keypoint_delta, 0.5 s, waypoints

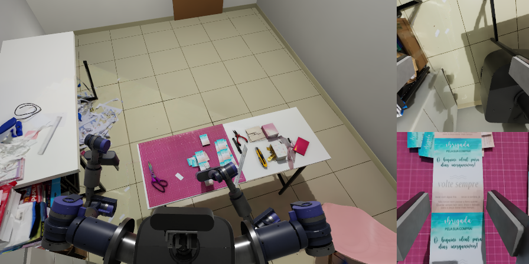R 46 1305 585, -15 87 48, 95 -1 30, 51. L -516 1256 582, -2 100 -1, 100 2 -1, 90. Camera 1381, 0 83 55, 100 0 0

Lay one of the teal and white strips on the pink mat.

R348502607486499479467499501 L501501499500500499500500499
